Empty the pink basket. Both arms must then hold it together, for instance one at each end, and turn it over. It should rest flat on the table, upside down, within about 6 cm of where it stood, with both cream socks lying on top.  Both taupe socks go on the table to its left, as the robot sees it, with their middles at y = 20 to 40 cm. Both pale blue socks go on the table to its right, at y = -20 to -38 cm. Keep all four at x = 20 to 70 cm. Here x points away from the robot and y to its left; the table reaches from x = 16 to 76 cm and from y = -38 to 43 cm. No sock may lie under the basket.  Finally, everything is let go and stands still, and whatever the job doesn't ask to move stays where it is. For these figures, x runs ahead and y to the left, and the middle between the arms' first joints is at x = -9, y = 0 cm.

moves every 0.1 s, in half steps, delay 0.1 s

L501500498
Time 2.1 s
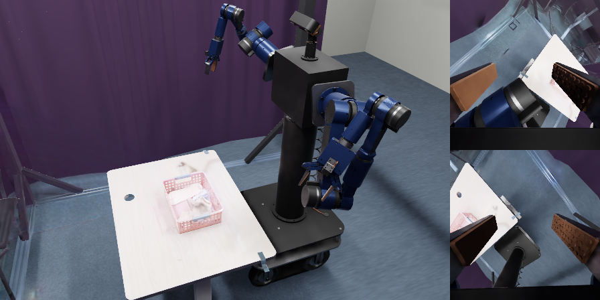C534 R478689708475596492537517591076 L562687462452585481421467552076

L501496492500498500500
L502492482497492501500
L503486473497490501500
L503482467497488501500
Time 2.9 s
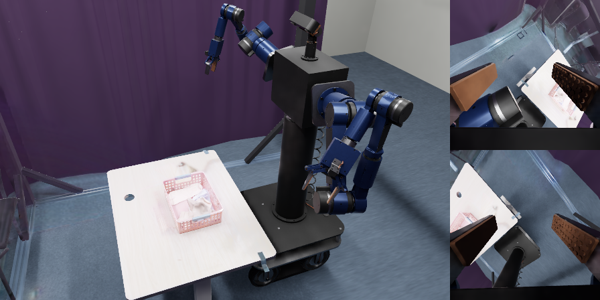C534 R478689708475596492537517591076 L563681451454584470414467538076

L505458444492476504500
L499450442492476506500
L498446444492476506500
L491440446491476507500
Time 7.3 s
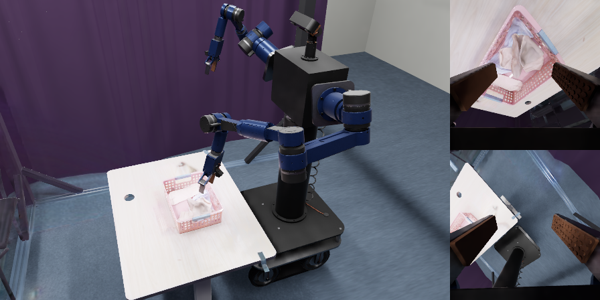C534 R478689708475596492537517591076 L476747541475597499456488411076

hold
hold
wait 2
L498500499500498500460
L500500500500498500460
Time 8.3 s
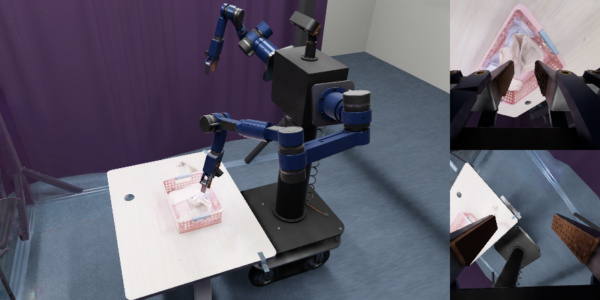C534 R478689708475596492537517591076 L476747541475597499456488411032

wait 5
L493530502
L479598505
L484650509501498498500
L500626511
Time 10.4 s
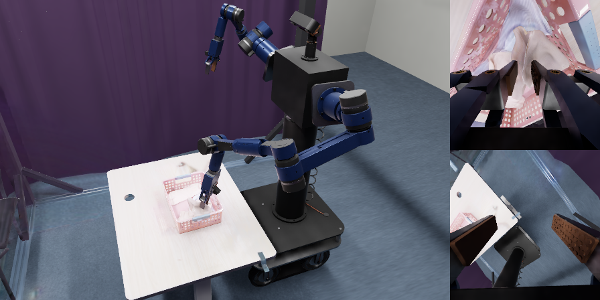C534 R478689708475596492537517591076 L473772543476597499457489410014

L502500501500500500493
L500500500500500500495
hold
hold
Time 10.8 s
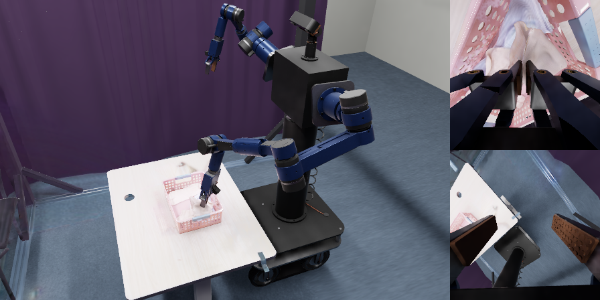C534 R478689708475596492537517591076 L473772543476597499457489410004

hold
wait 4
L496454499
L496372499
L498358499
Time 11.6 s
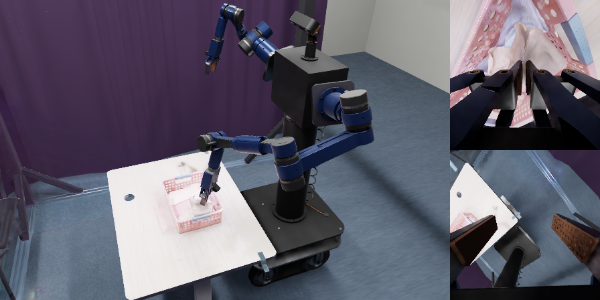C534 R478689708475596492537517591076 L473764543477597499457489410004

L496428499
L496484499
hold
hold
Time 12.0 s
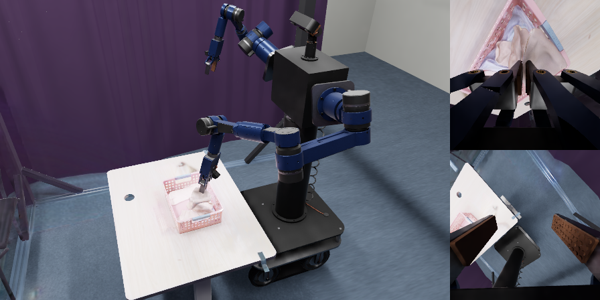C534 R478689708475596492537517591076 L473750542476597499457488411004

hold
hold
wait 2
L488500487500498500497
L456500449502492501497
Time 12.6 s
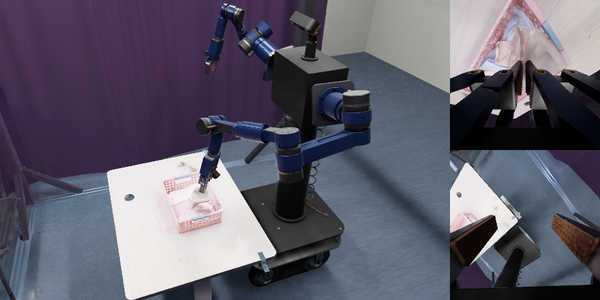C534 R478689708475596492537517591076 L473750542476597499457488411004

L424496397504486501497
L402490349503480503497
L396484313504476508497
L403480291503476510497
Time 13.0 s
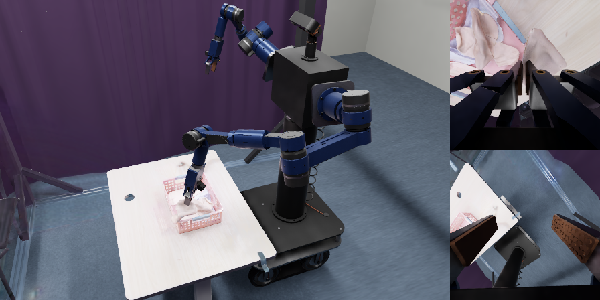C534 R478689708475596492537517591076 L455749518474596499467490406003

L424476293501478509497
L450476328499482508497
L473484389498488506497
L490494456
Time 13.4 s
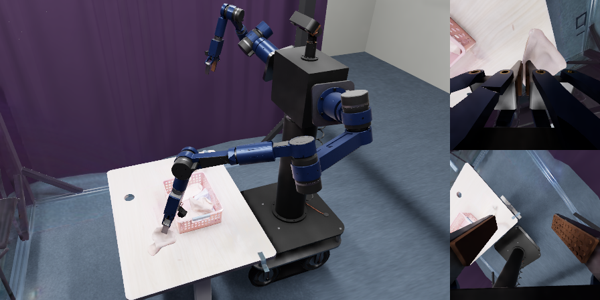C534 R478689708475596492537517591076 L441744478468595495481488402003

L498500495
hold
hold
hold
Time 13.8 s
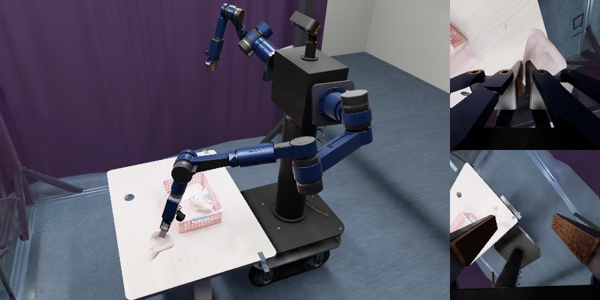C534 R478689708475596492537517591076 L440743475468594494483488402003

L496540501
L492628499
L504694501
L517666506
L515572501
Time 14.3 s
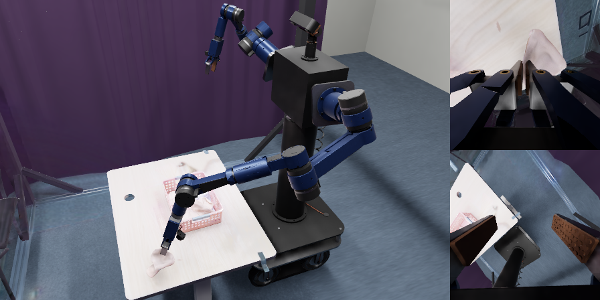C534 R478689708475596492537517591076 L439771475467594494482488402003

L505516504
hold
hold
hold
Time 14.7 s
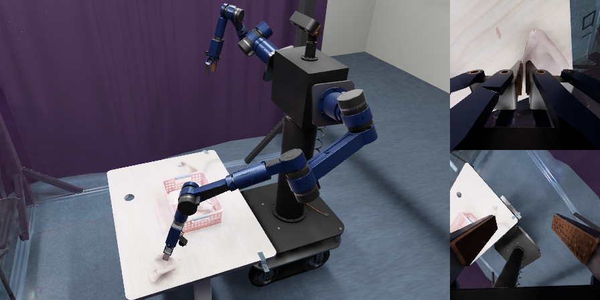C534 R478689708475596492537517591076 L440776476467594494481488402004

hold
L500498500500500500540
L500496500500500500540
L500490500500500500540
L500484500499500502524
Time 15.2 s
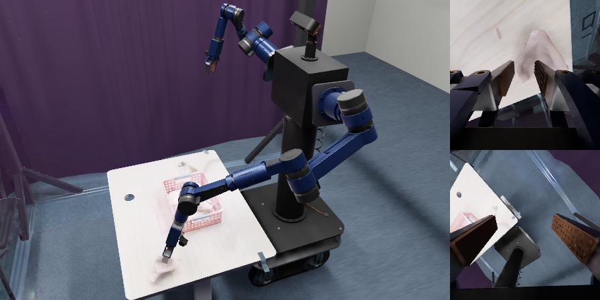C534 R478689708475596492537517591076 L440776476468595495482488402037

L500478500499500502511
L498472499
L498480499
L498480499
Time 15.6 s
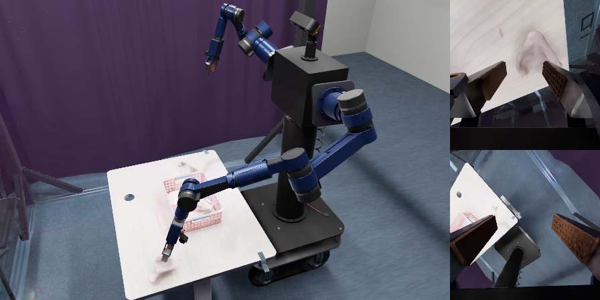C534 R478689708475596492537517591076 L440772476467594494482488402054

L500474500
L498480499
L498492499
hold
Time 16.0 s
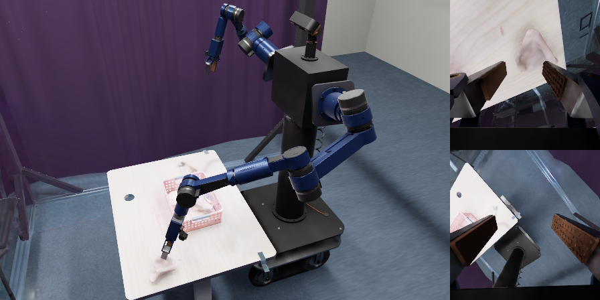C534 R478689708475596492537517591076 L440768476467594494483488402054

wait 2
L499494527503504499500
L501482594505512498500
L510466671507522498500
L528452724507530498500
